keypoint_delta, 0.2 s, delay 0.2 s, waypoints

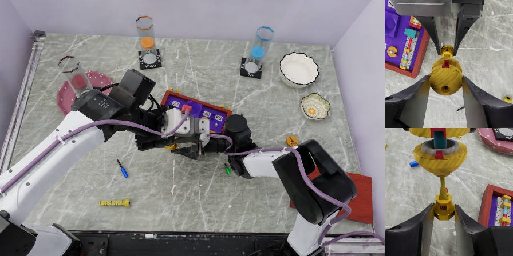R -13 771 275, -99 12 2, 1 -8 100, 26. L -45 676 267, 61 79 7, 0 9 -100, 42. Camera 851, 4 92 40, 100 -5 0

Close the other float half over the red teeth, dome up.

R499499500501500515501503486 L502507501499499511500502483
